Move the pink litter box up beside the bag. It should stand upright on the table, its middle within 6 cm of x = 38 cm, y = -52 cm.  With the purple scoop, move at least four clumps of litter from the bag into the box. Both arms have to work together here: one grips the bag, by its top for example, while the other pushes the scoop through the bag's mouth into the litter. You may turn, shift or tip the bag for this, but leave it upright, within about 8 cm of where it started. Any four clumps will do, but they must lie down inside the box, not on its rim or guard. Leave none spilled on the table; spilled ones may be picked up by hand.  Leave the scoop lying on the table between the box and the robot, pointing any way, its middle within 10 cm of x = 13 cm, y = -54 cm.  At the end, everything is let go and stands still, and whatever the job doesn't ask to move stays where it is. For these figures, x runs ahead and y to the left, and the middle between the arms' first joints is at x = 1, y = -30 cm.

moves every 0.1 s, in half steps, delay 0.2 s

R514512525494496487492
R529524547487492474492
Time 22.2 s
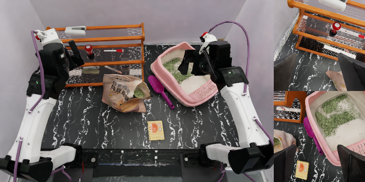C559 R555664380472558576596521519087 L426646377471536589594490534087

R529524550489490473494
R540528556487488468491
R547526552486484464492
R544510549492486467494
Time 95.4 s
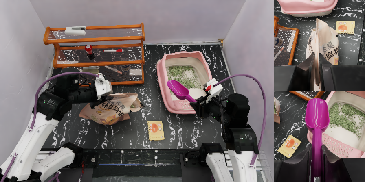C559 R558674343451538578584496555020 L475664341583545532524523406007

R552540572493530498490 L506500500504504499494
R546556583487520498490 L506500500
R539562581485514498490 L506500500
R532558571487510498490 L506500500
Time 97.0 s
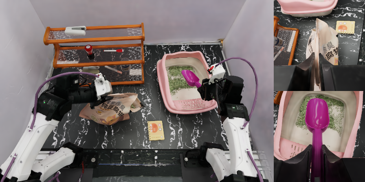C559 R573686367471548583594497535020 L475664341583545532524523406007

R500524497 L507500502
R499522496 L507500502
R499520496 L506500500
R499522496 L506500500
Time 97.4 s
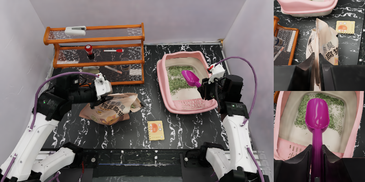C559 R574688368471549582594497535020 L475664341583545532524523406007

R500522494 L507500502
R500520494 L506500500
R499510496 L506500500
L506500500
L507500502
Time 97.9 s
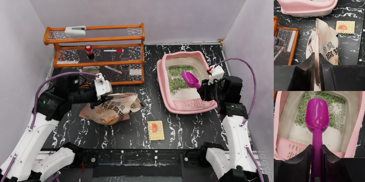C559 R574690368470550582594498535020 L475664341583545532524523406007

L506500500
R477488483503490503490 L506500500
R453476467507478507490 L506500500
R440468457508472509490 L506500500
R426464445509464510490 L506500500
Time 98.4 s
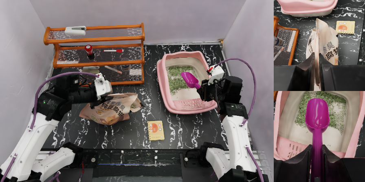C559 R573690367469549582593499536020 L475664341583545532524523406007

R421470440507460510490 L506500500
R436484450502468509490 L507500502
R435488446502466509490 L507500502
R432492443502464509490 L506500500
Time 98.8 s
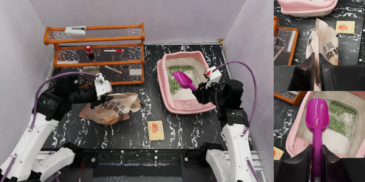C559 R564683361454540579586498550020 L475664341583545532524523406007

R446498452501470507490 L507500502
R447502454500470506490 L507500502
R453504457500472506490 L507500502
R451506458498472504490 L507500502
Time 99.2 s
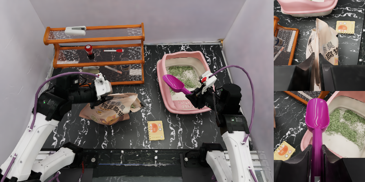C559 R555680355441534573577498563020 L475664341583545532524523406007

R462508464498478504490 L507500502
R470504470498482504490 L506500500
R476504473498484504490 L506500500
R474504475499484501490 L507500502
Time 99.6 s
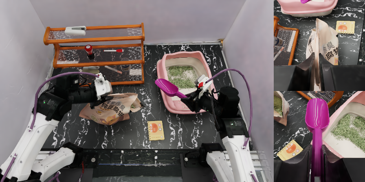C559 R549679350432532566569498572020 L475664341583545532524523406007

R476502476499484501490 L506500500
R478502476499486501490 L507500502
R481502479500488503490 L506500500
R481504479500488503490 L507500502
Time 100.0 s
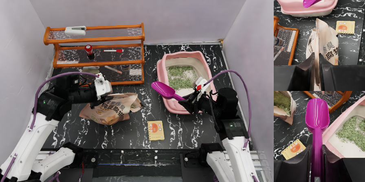C559 R545680347427531561564499577020 L475664341583545532524523406007

R483504481499488501490 L507500502
R488500487499492501490 L507500502
R492498491 L506500500
R496500493 L506500500
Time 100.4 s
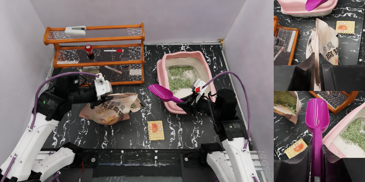C559 R543680345424530557560499580020 L475664341583545532524523406007

R496500493 L506500500
R496500493 L507500502
R496500493 L507500502
R497500494 L506500500
R497500497 L506500500
L507500502
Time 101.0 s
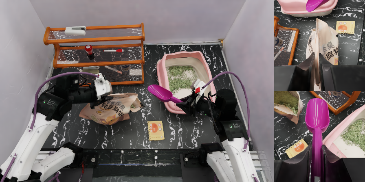C559 R543680344423529556559499581020 L475664341583545532524523406007

L506500500
L507500502
L507500502
L507500502
